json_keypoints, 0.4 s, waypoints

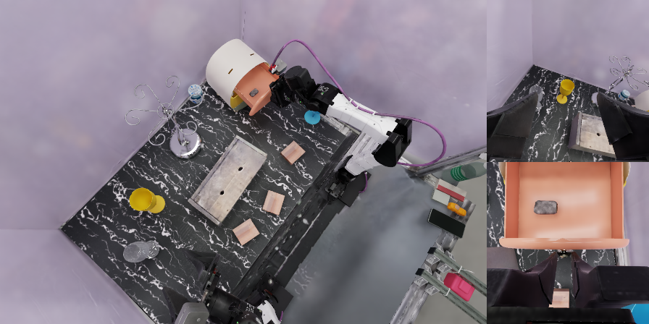R 419 -321 219, 76 -11 -65, -15 -99 0, 22. L 265 311 479, 98 22 2, 21 -94 26, 91. Camera 207 161 1056, 16 -23 -96, -79 -62 1
{"right": {"points": [328.8, -307.7, 296.8, 422.5, -300.8, 219.3, 416.3, -342.2, 219.4]}, "left": {"points": [147.9, 284.3, 477.4, 276.5, 258.6, 493.9, 253.3, 363.2, 465.0]}}

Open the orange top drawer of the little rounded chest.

{"right": {"points": [318.2, -303.1, 295.9, 410.9, -308.3, 219.2, 407.6, -328.0, 219.2]}, "left": {"points": [147.9, 284.3, 477.4, 276.5, 258.6, 494.0, 253.3, 363.2, 465.0]}}
